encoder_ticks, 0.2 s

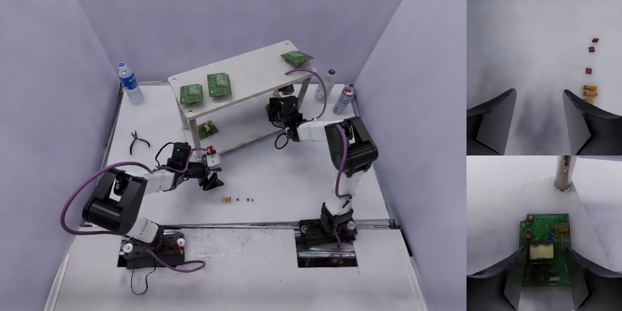R joints 15 107 56 27 12 5, 492 -203 97, 92 3 -40, 4 -100 1, 45. L joints -28 85 27 16 51 33, 219 62 67, 8 -91 -42, -100 -9 1, 53. Camera -204 70 941, 50 -7 -86, -10 -99 1
2224,3270,2682,2358,2186,2109,45,1733,3012,2359,2230,2627,2426,53

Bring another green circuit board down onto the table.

2225,3286,2678,2395,2175,2102,46,1733,3012,2359,2230,2627,2426,54
